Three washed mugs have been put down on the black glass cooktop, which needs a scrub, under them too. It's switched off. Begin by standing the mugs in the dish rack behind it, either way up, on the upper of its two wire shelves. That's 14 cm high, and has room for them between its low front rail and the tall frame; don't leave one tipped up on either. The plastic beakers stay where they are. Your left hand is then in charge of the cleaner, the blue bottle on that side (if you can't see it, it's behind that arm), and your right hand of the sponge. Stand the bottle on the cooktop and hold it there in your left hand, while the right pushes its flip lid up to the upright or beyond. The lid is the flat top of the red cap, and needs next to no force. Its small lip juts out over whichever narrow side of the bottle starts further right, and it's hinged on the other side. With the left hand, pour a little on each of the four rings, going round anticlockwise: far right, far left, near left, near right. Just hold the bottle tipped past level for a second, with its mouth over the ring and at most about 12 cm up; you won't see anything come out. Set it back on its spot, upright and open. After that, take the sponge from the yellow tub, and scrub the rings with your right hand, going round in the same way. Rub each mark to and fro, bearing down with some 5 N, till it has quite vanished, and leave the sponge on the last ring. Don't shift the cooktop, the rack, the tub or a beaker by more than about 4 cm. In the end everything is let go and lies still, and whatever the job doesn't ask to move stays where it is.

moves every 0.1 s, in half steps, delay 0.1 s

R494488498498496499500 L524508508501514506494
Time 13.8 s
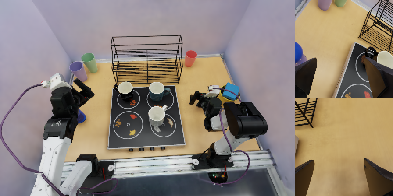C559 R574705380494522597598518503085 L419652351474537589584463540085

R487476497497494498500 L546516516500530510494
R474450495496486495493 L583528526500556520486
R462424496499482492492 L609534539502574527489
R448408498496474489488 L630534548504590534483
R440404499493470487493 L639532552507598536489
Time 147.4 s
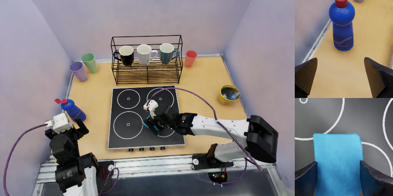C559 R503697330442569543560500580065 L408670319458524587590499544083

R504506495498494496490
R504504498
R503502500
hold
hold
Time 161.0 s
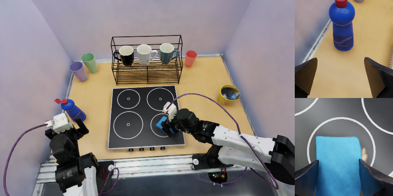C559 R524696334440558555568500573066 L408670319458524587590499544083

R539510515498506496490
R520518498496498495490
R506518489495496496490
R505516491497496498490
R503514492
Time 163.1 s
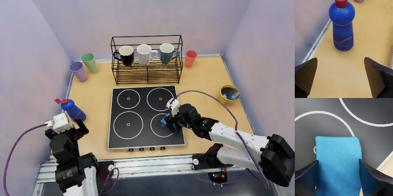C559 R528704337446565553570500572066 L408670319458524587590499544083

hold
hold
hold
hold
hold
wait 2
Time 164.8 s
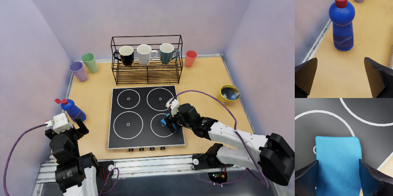C559 R528704337446566552570500572066 L408670319458524587590499544083

R581584418470500470490
R582586417469500468490
R546554454483500482490
R507520491497502498490
R491518505
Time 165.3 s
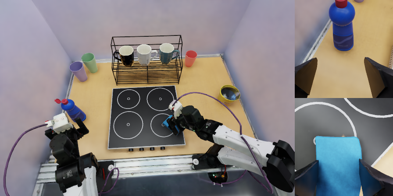C559 R531704334446566552570500572066 L408670319458524587590499544084

R478514518498502499490
R466506531502500501490
R455500541505500504490
R451500543507500508490
R450502545508502509490
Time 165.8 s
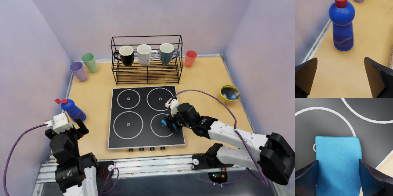C559 R527705337448569550570500572066 L408670319458524587590499544084

R491534505495502496490
R530566468485500483490
R558572438480500480490
R578580419477500477490
R593584405476500476490
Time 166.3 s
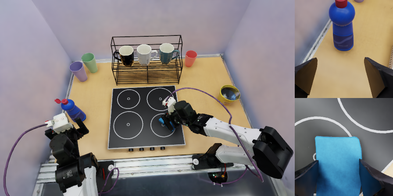C559 R525705339447567552570500572066 L408670319458524587590499544084

R604582396474500472490
R565556432483500482490
R518522476495502496490
R492520504
R477514520498502499490
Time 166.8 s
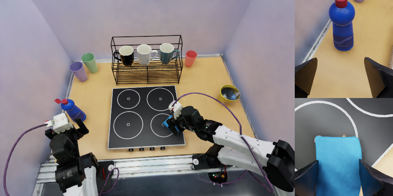C559 R530705334446566552569500572066 L408670319458524587590499544084

R464504533500502503490
R454500543504502505490
R451500543507502508490
R449500546508502509490
R488534509497502498490
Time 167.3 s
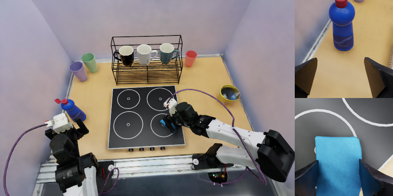C559 R526705338449570550569500572066 L408670319458524587590499544084

R528566471485502486490
R556572444483502482490
R577578423479502478490
R591582409477502477490
R602582397474502475490
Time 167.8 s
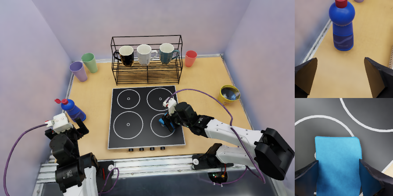C559 R526704337446566552569500572066 L408670319458524587590499544084

R564554433484502485490
R520524478495504496490
R494520505495504496490
R477512523
R463504535500504503490
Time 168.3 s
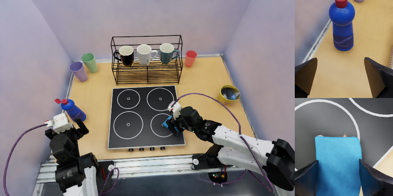C559 R530705333447568551569499573066 L408670319458524587590499544084

R454500543505504506490
R453500544505504509490
R450500548507504511490
R489532511497504498490
R528564474485504486490
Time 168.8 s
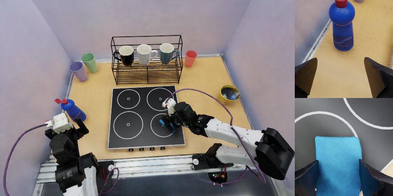C559 R525705338449571549569499573065 L408670319458524587590499544084

R556572447482504484490
R576578428480504480490
R590580413479504478490
R602580402477504474490
R582562417477504477490
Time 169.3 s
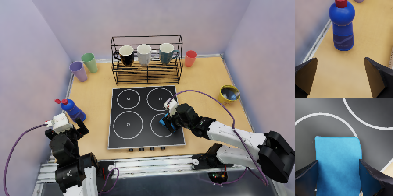C559 R528704334445565553569499573065 L408670319458524587590499544084

R556544437480504480490
R514500465489502491490
R477452487504502505490
R446448466504494508490
R418450449506486512490
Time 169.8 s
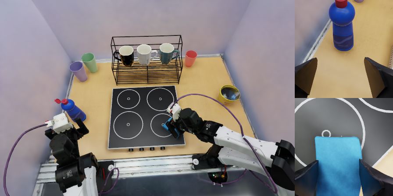C559 R527701329445567550567499575065 L408670319458524587590499544084

R423472443503486510490
R443492453499492504490
R469492484501504506490
R480484502504508508490
R489478511504510511490
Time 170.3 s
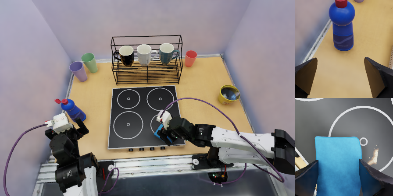C559 R517700319440568543557499582065 L408670319458524587590499544084

R488480509504508511490
R488480509504508511490
R489482507504506511490
R489482507503506510490
R494486505502504507490
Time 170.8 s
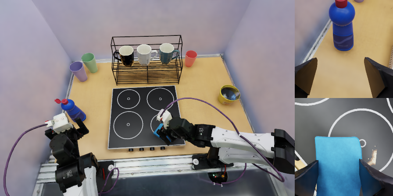C559 R516699320440566545560499580065 L408670319458524587590499544084

R496490502
R497494500
hold
hold
hold
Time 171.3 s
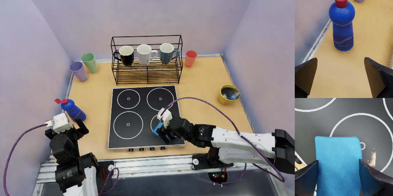C559 R516697320439564547561500579065 L408670319458524587590499544084

hold
R499522504500494500490
R497544508500490497490
R501560506498490493490
R513584500494490485490
R516582495492492481490
R515570497492492481490
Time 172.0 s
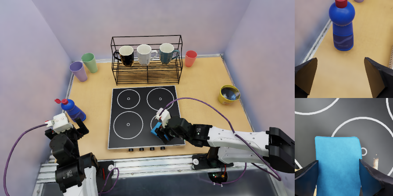C559 R514702322438564545559501581065 L408670319458524587590499544084

R491548511495494486490
R473532525496494492490
R457518540500496497490
R441508550
R438508553505496504490
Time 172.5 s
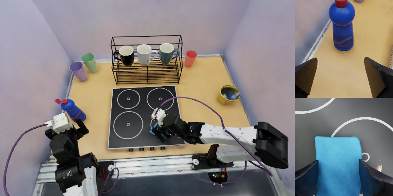C559 R510705325441569543559500581065 L408670319458524587590499544084

R438512553506496505490
R504554508494494485490
R559586470482494468490
R594594447478494463490
R624600429476494459490
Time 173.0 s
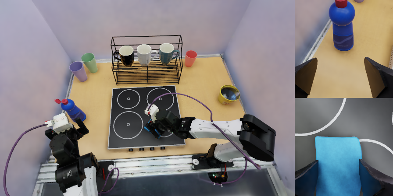C559 R504705329441568543559500581065 L408670319458524587590499544084

R641600419477494457490
R651600412477494454490
R620578436481496460490
R584552456483496469490
R542506492494498485490
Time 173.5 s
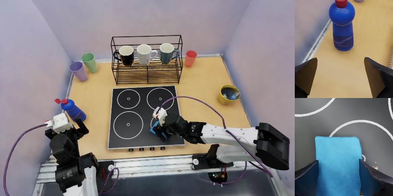C559 R513704324440567544558500581065 L408670319458524587590499544084

R507458521502498504490
R522454560505510506490
R541454597507520508490
R556482594502522501490
R555504570498514496490
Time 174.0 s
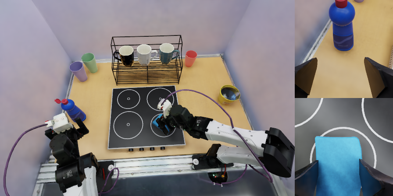C559 R520696338444563554570500572065 L408670319458524587590499544084

R525510530
R506514505496492495490
R499516494496490495490
R498514493496492495490
R499514494496492495490
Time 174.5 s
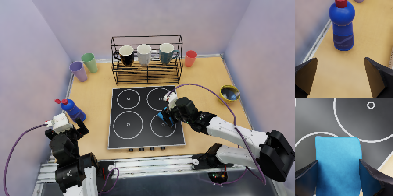C559 R523696342446562557572500569065 L408670319458524587590499544084

R499514494496492495490
R499512494497494498490
R501508496
R501504496
R501504498
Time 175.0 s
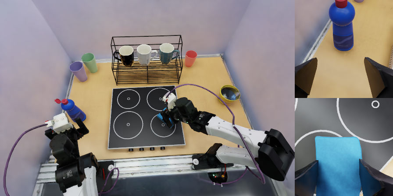C559 R522697342445564554570500572065 L408670319458524587590499544084

R501504498
R503504500
R503504500
R503504500
R503504500
R503504500
R503504500
R503504500
R503526500
R502550501
R515576487492500491490
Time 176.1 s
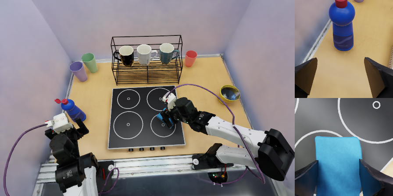C559 R522699342444563554569500572065 L408670319458524587590499544084

R529590472483500482490
R551582451477500477490
R572590427470500470490
R593596403466500466490
R613602380461500459490
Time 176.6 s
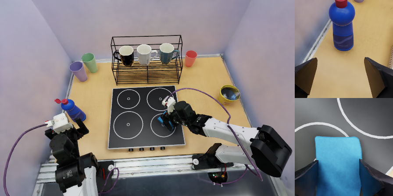C559 R524705340445565553569500572065 L408670319458524587590499544084

R623604370459500458490
R627608366457500454490
R579574414470500470490
R531538466487502485490
R502530497490504490490
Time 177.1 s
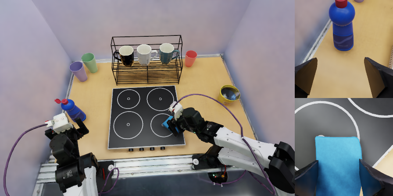C559 R531704332445565553569500573065 L408670319458524587590499544084

R482522517493504492490
R470514530495504496490
R455510541500504500490
R454510543
R452510546504504505490
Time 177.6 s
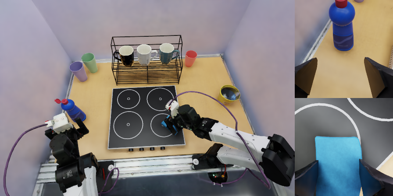C559 R527705335447569550569500573065 L408670319458524587590499544084

R496546505490504490490
R542582462477504474490
R571590434474504472490
R597596411470504467490
R612596397470504467490
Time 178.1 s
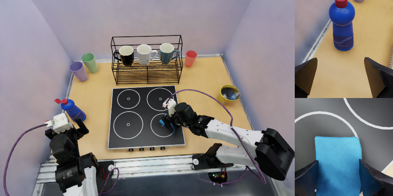C559 R526705337446567551569500573065 L408670319458524587590499544084

R624598386465502463490
R582570424475504473490
R534540469487504485490
R502532497489504489490
R483524515493502492490
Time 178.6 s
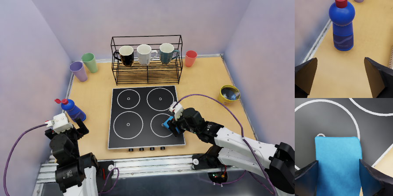C559 R531705332445565552569500573065 L408670319458524587590499544084

R471514528495502496490
R458508541500502500490
R453508544
R449508546
R494546505492502491490
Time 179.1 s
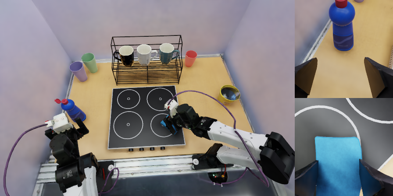C559 R526705336448570549569500573065 L408670319458524587590499544084

R538582464478502476490
R569588434475502473490
R594596411472502468490
R608594399472502468490
R623598387465502463490
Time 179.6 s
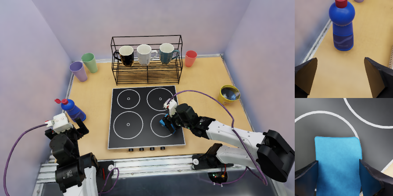C559 R527705336445565552569500573065 L408670319458524587590499544084

R580568426475502473490
R534538469485504486490
R504532495489502489490
R483524515493502492490
R470514530495502496490
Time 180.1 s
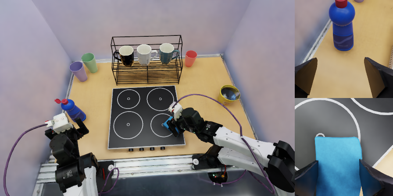C559 R530705333446567551569500573065 L408670319458524587590499544084

R457508543500502500490
R453508544
R449508546504502505490
R494544505492502491490
R538582464479502478490
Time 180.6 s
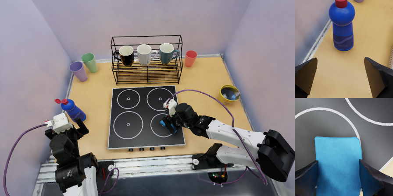C559 R526706336449571549569500573065 L408670319458524587590499544084

R566588437477502474490
R592594414472502471490
R604592401472502468490
R619596389467502464490
R602580402467502464490
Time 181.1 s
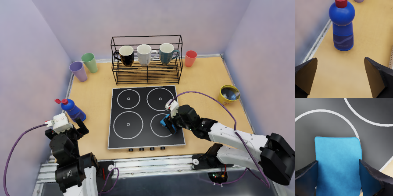C559 R528704334444564553569500573065 L408670319458524587590499544084

R580566420470502467490
R539524449480502480490
R504480475494504495490
R474460462499498502490
R448448450504492508490
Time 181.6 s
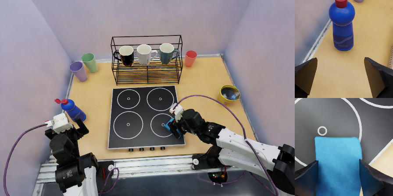C559 R531704328446568550568499574066 L408670319458524587590499544084

R438450437505488509490
R445462434504492508490
R463476446502498504490
R473484459500504503490
R488488483502510501490
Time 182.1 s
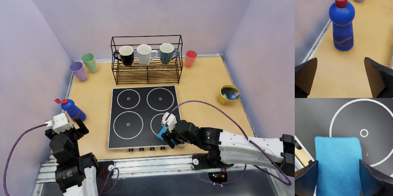C559 R520699314437565542556500583066 L408670319458524587590499544084

R496486499502512501490
R499484507502510504490
R500484510502510504490
R499484507502508504490
R499484507502508504490
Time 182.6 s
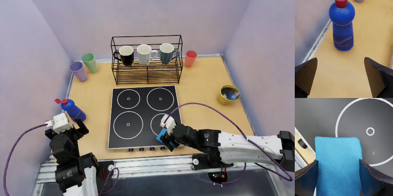C559 R520699313438565544558500582066 L408670319458524587590499544084

R498484506500506503490
R498488503
R499492502
hold
hold
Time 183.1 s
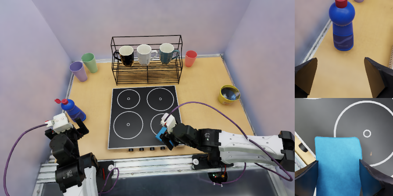C559 R519698314439565546560500580066 L408670319458524587590499544084

hold
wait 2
R511500516500502500490
R521500534500506500490
R542500563501510498490
R556504578502512497490
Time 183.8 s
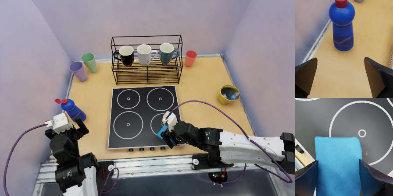C559 R524696321442563552567501574066 L408670319458524587590499544084

R558518575501506496490
R549530564499500494490
R527550531499492494490
R507568508498486496490
R505590481490484487490
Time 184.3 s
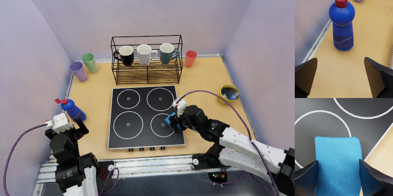C559 R533699333448564557574500567066 L408670319458524587590499544084

R509594472483486482490
R492562494489488489490
R473536515495490496490
R457518530502490501490
R443508542504490505490
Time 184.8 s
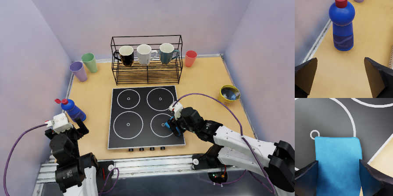C559 R532705333451570553572499569066 L408670319458524587590499544084

R441510543505492506490
R441512543505492509490
R490546500492494494490
R536580457478494480490
R568588429474494475490
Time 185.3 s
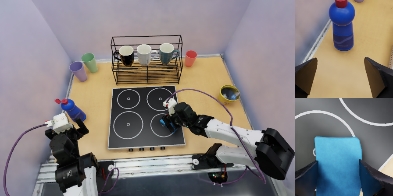C559 R527705337451570551572499570065 L408670319458524587590499544084

R592596404469494471490
R604600391469494468490
R615600381466494466490
R572572424477494477490
R525540471490494490490
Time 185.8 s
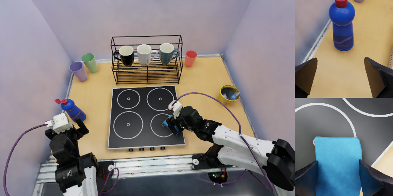C559 R533704332448566554572499570065 L408670319458524587590499544084

R495536496492494491490
R472524516497494498490
R458514531499494502490
R447508545504494505490
R443508547505494506490
